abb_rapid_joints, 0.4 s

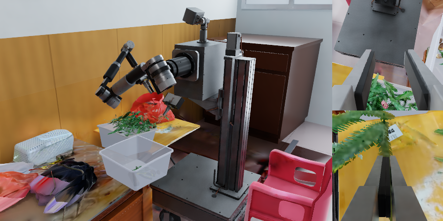R joints 118 -51 -128 -99 79 64 -48, 389 -171 138, 17 70 -70, 98 -22 2, 0. L joints -144 -87 147 -103 -98 116 66, 285 105 397, -59 -11 -80, -22 97 2, 24. Camera -795 1445 896, 55 -76 -34, -81 -59 0
T_ROB_R: MoveAbsJ [118.5,-51.3,-128.0,-99.0,78.8,64.3,-47.8], vmax, fine, tool0;
T_ROB_R: g_MoveTo 0.0;
T_ROB_L: MoveAbsJ [-144.5,-87.2,147.0,-103.1,-97.6,115.6,66.4], vmax, fine, tool0;
T_ROB_L: g_MoveTo 23.6;

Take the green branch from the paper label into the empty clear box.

T_ROB_L: MoveAbsJ [-143.3,-90.6,148.2,-96.2,-94.3,112.7,69.7], vmax, fine, tool0;
T_ROB_L: g_MoveTo 24.2;
